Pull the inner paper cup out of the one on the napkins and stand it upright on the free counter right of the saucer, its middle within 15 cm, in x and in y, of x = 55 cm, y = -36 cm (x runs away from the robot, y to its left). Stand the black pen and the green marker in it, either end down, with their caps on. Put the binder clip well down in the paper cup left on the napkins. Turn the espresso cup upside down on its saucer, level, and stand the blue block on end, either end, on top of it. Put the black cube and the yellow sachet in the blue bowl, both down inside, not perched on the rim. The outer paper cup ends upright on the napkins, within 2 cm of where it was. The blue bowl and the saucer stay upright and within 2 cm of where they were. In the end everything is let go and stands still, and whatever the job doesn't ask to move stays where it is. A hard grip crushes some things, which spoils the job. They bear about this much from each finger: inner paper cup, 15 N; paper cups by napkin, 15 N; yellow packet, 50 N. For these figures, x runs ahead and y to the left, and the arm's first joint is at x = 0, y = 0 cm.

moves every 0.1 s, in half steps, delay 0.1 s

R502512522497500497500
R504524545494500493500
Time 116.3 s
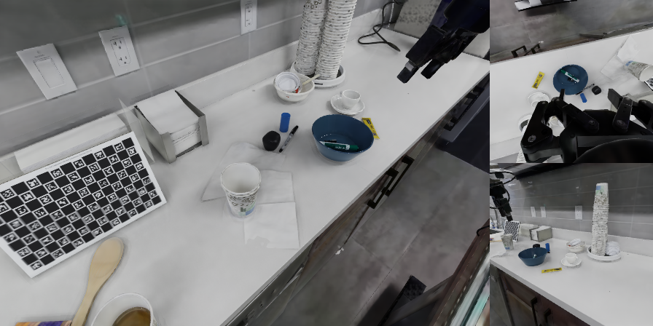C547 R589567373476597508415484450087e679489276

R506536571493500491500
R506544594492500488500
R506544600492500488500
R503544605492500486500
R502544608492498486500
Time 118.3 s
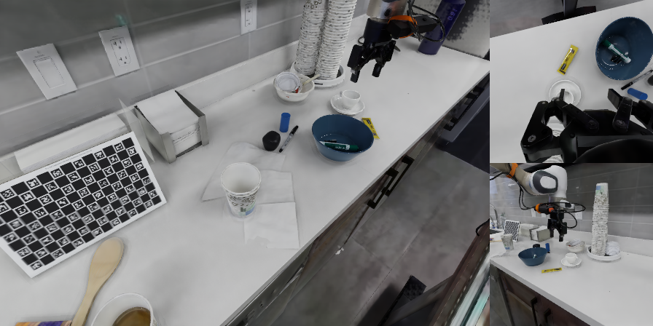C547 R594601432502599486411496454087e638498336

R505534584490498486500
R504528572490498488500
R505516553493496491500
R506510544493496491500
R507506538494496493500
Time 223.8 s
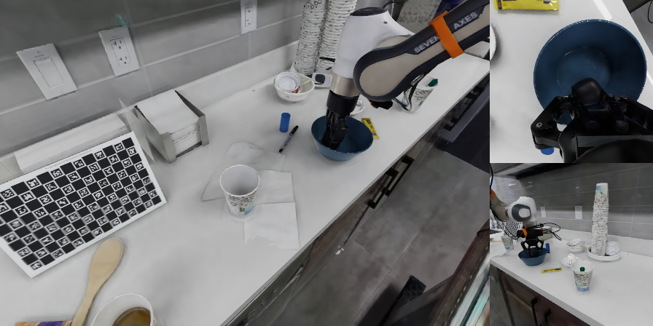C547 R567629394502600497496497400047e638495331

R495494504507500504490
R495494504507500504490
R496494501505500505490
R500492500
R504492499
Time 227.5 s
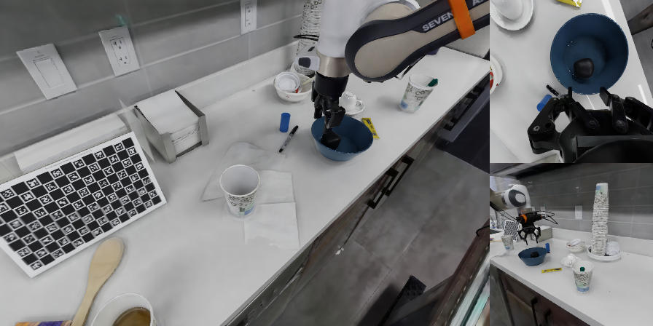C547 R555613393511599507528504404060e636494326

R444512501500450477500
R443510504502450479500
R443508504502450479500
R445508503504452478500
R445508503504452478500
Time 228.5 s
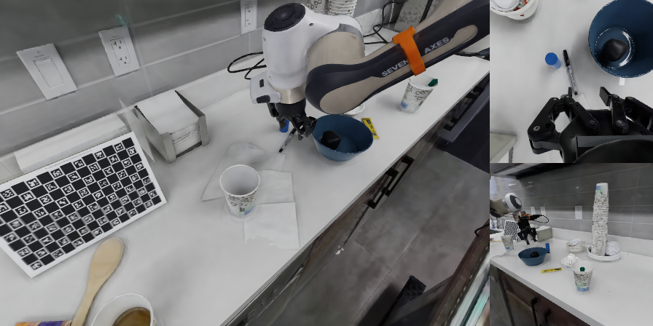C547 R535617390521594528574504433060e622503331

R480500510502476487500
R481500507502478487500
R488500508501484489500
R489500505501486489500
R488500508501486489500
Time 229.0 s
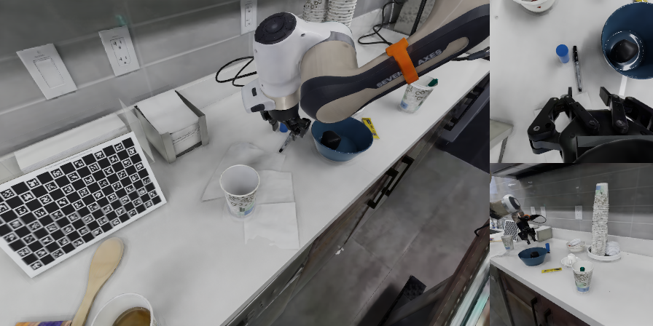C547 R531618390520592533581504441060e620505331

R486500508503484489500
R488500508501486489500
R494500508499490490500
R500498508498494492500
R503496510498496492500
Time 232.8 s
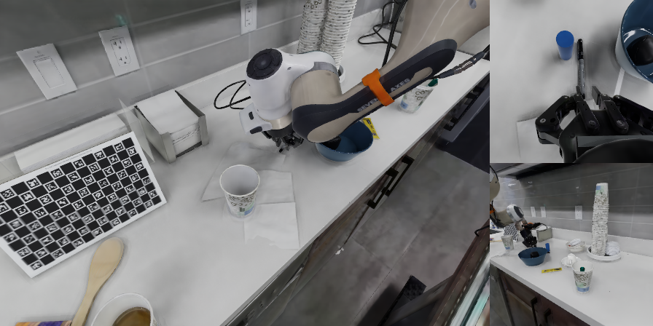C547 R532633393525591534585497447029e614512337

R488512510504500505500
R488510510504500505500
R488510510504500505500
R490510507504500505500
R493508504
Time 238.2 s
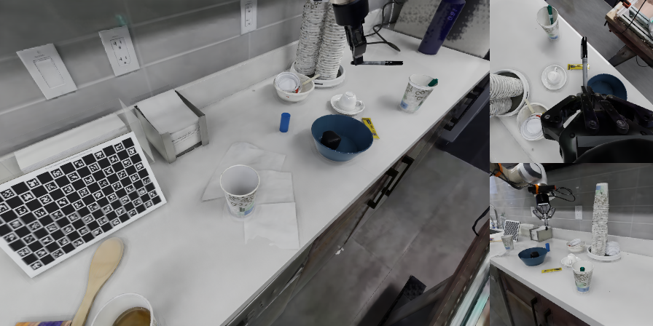C547 R580578419544590502496505400008e632498332

R508498491488516503492
R506498490490514503492
R501498487490510503492
R496500485490506503492
R493500483488504503492
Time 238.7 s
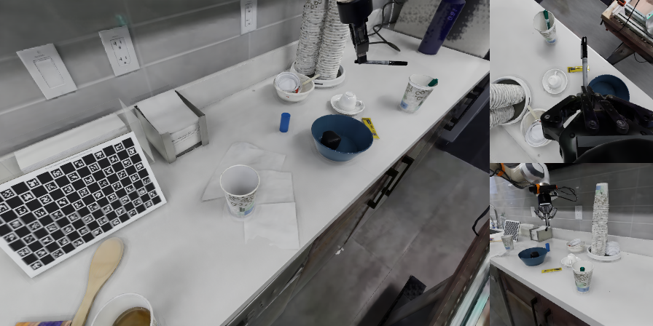C547 R583578421543590500489505401008e633499333

R493500481488504503492
R493500481488504503492
R493498483488504503492
R492498488490502503492
R494498493494500502492
R495500497
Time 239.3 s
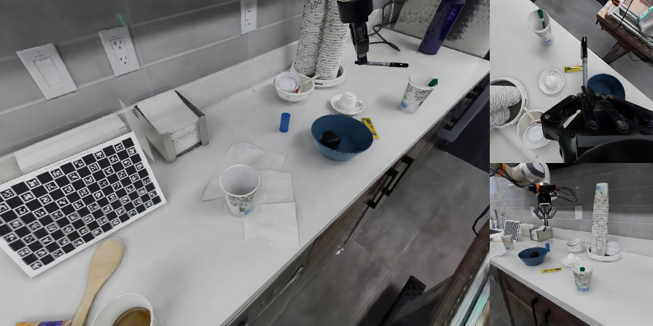C547 R582578419542591495487501401008e633499334

hold
hold
hold
hold
hold
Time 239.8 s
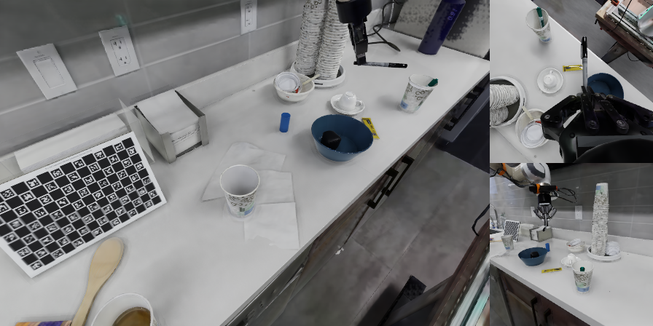C547 R582578419542591494487500401008e632500335

R526500511500514500492
R550500523500530500492
R570500534502538508492
R578502540506540513492
R579502542510530526492
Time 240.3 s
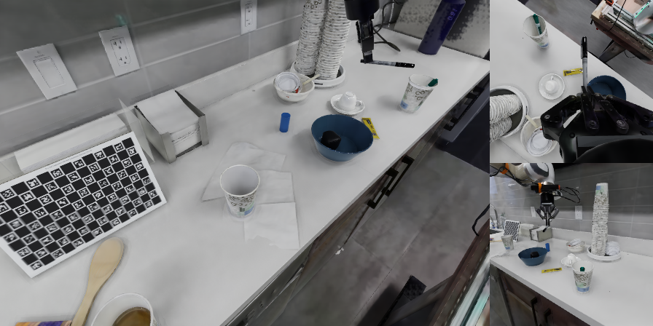C547 R589578422540591489477498403008e635499336

R574500541516522535492
R576500534521512544492
R584498526521506546492
R588500518524502547492
R590502516524502549492
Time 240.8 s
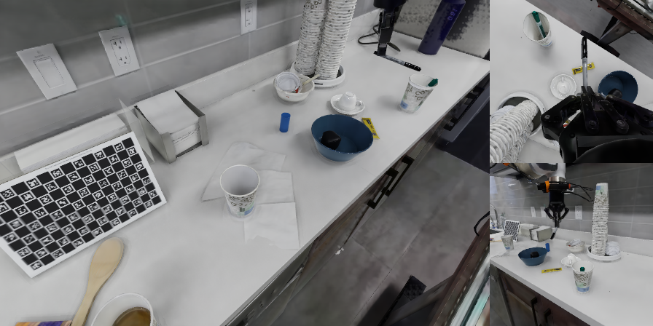C547 R601578433516598491466497406008e644495333

R589502514524502549492
R589502514524502549492
R588498517524502549492
R586494517524502549492
R585492520526502547492
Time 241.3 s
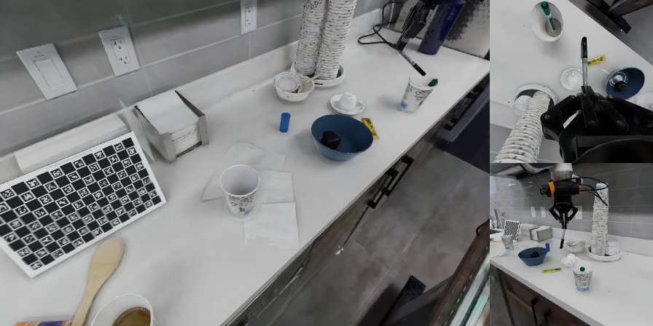C547 R616577440484599502466496406008e654489323

R585490521526502547492
R584490524526502547492
R584488526523504545492
R587484527523504545492
R582482526522504541492
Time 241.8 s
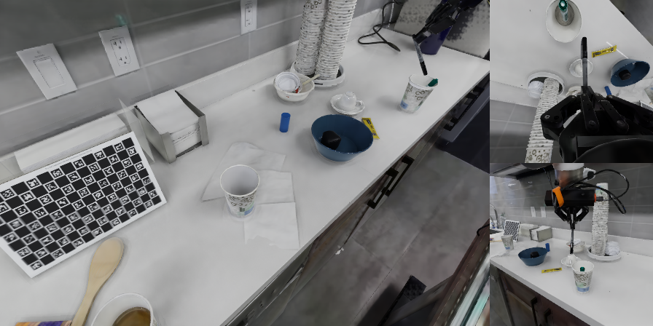C547 R631574447453587514467498406008e660488321

R561490516515502531492
R551492512512502526492
R539494512509500523492
R535492513509500523492
R537492514507500519492
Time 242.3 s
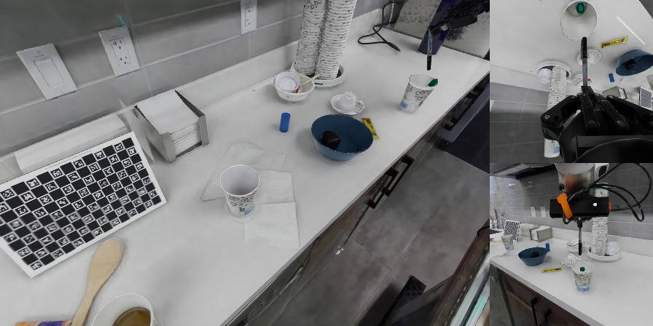C547 R641570451436573523466500406008e663488322

R532496512504502513492
R528498511503502512492
R523498508503502510492
R523500508503500510492
R525500507503500510492
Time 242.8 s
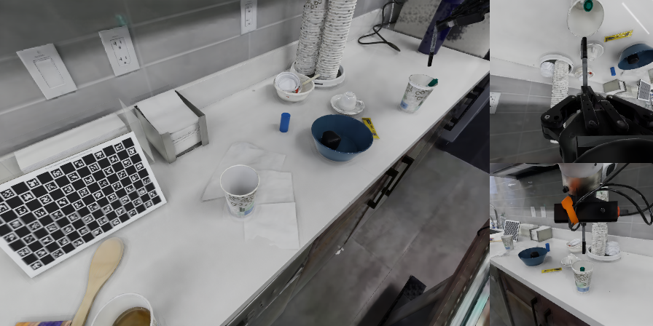C547 R645568453429566526466500406008e665489324

R527500507503502510492
R525502507503502510492
R520504505500502506492
R515506502
R513508501
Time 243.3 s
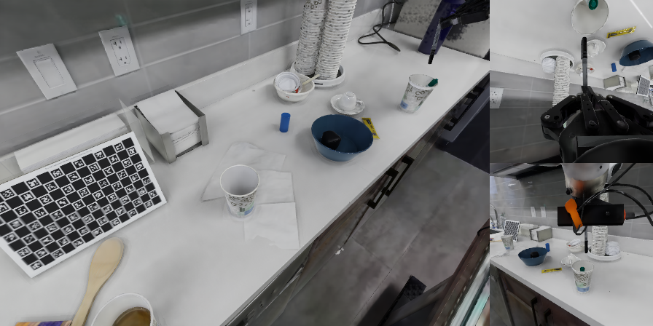C547 R648566454426562527467501406008e666490326

R510508499
R510508497
R510508497
R506506498
R501504498
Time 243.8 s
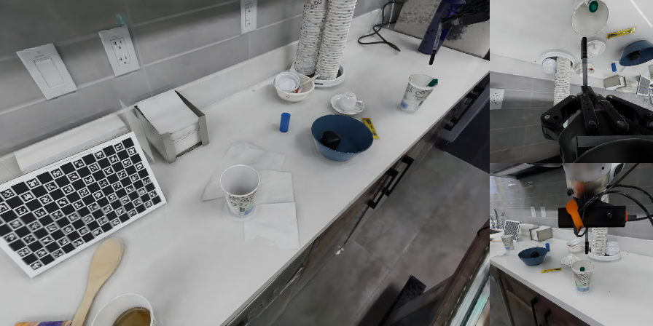C547 R649567455426562527466500406008e666490327

hold
hold
hold
hold
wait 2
R499506490
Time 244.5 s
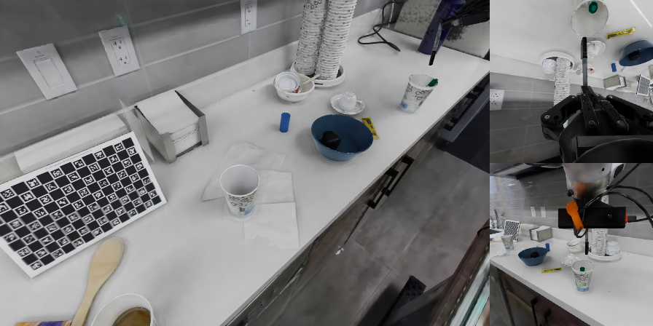C547 R649567455426562526466499406008e666490327

R498512484
R494522473
R490528463
R488538460
R490546457
R495566466503504497492
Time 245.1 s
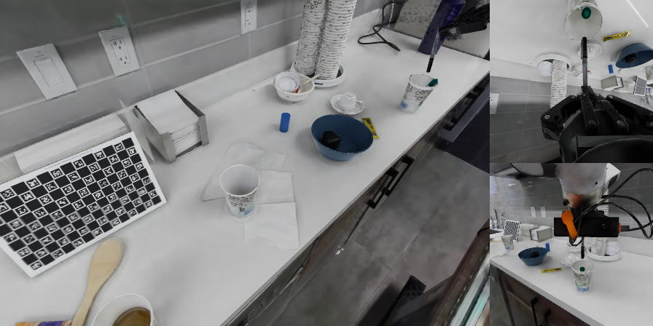C547 R647572451425561524468498405008e666490326

R497582474503504497492
R499566482503504497492
R500572492503504495492
R502576499503504495492
R503574503503504495492
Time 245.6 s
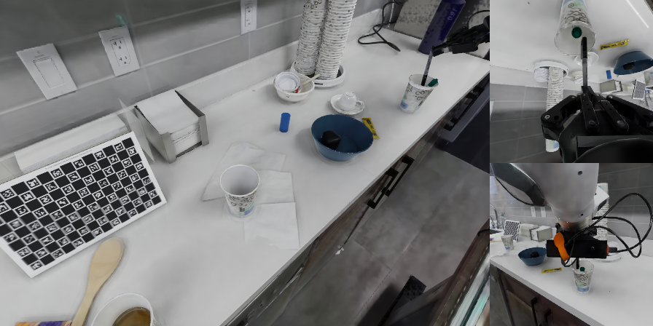C547 R646586446424560525468499405008e666491327

R504574505501504496492
R504566505501504496492
R502556508501504496492
R502546506503504495492
R502536506503504495492
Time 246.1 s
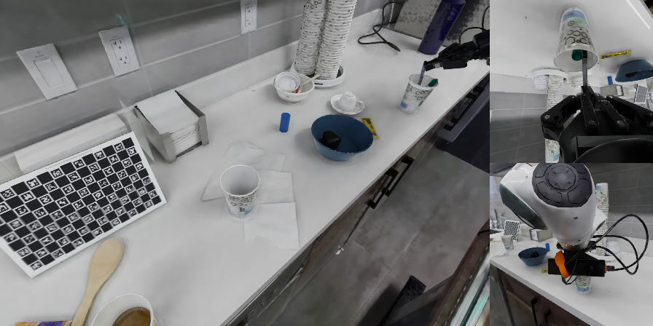C547 R647596446424560525467498406008e666493332

R502530506503502495492
R501526504
R502526506
R502528506
R502528506501504496492
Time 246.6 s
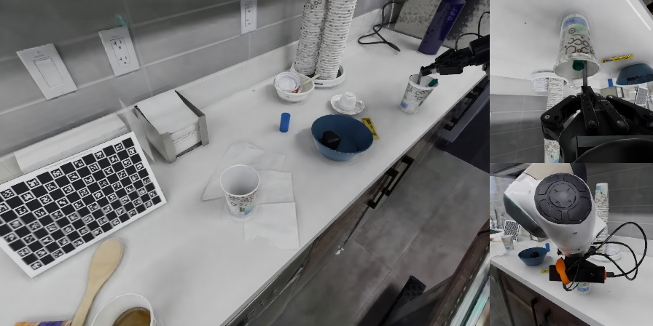C547 R646600446424560525468499405008e666494334

R502524506501504496492
R502518506501504496492
R501512504
R501508504
R501508504
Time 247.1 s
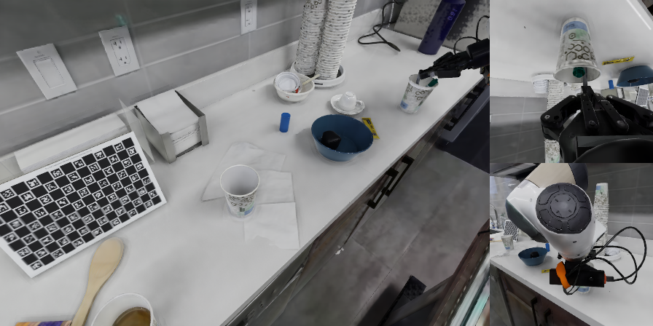C547 R647602446424560526467499406008e666494335

R501506502
R500504500
hold
hold
R502498499
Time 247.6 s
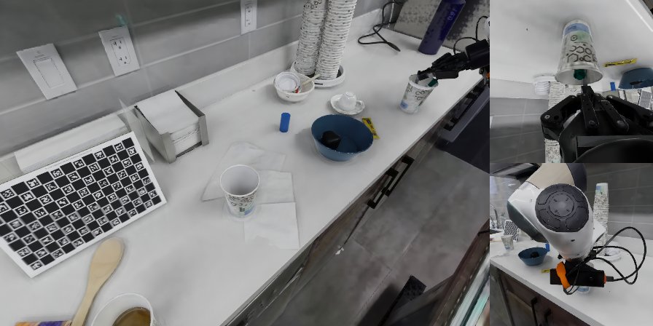C547 R647604447426562527466500406008e666494335

R502496499
R501496498
R501496498
R499496498
R499496498
R499496498
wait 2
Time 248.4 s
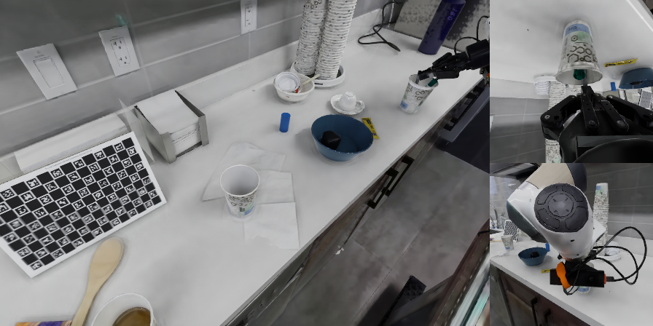C547 R647603447426562527466500406008e666494335

hold
hold
hold
R499500498500500500514
R499500498500500500512
R500500500500500500512
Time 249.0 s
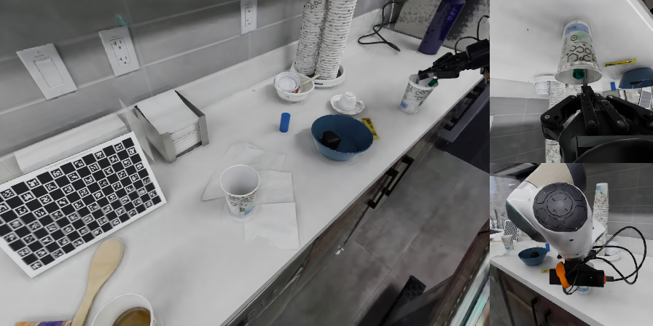C547 R647603447426562527466500406011e666494335

hold
hold
hold
hold
hold
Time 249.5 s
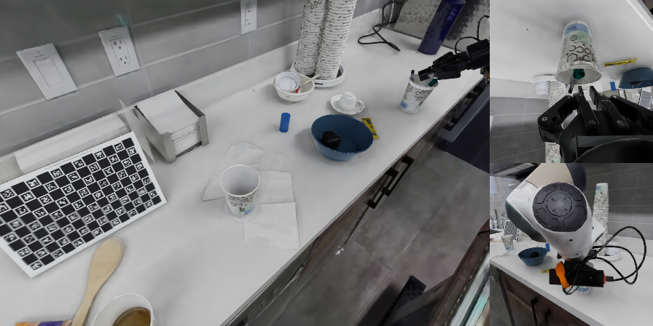C547 R647603446426562527466500406020e666494335

hold
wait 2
R508482498
R517462493
R517444487497506497500
R517430479494510493500
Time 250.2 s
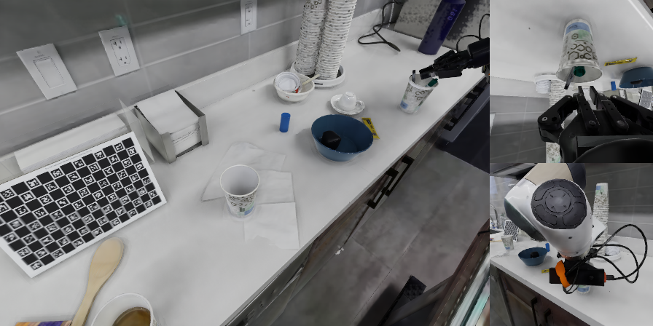C547 R648601447426561528465501406020e666493333

R499438467487520485500
R483450461486528479500
R463464457482536474500
R449472452480540473500
R446478451479542471500
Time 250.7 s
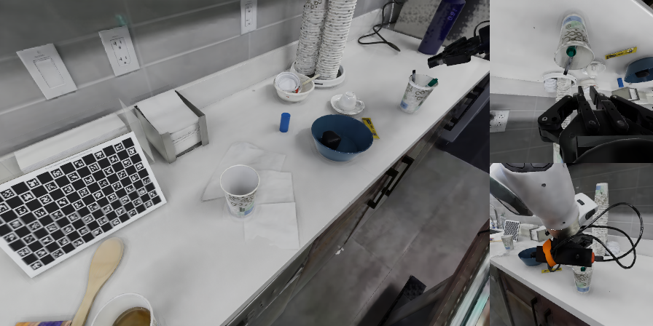C547 R647591444436568535452500412020e664488321

R449482452477544471500
R454486455478544473500
R455490459476546476500
R458494462477546477500
R457498465477546479500
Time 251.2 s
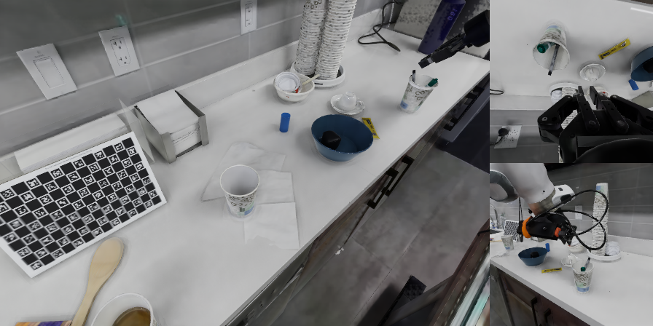C547 R636588437459583538431499428020e660485307

R457498466477546479500
R458500468476548482500
R460500470474548482500
R463500471475550484500
R462508469471548485500
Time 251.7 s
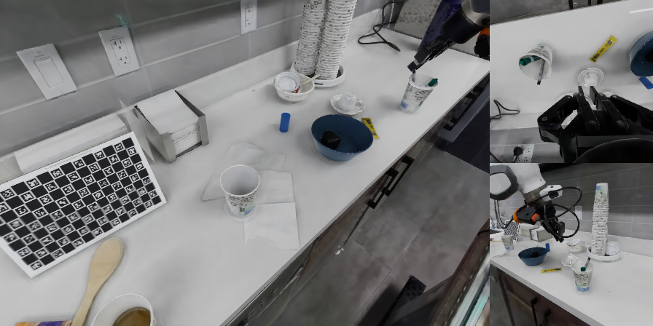C547 R625589430481592533413499451020e657484302

R461510474469548486500
R460524478468548488500
R460540482468548488500
R462564490468544490500
R463580496471540492500
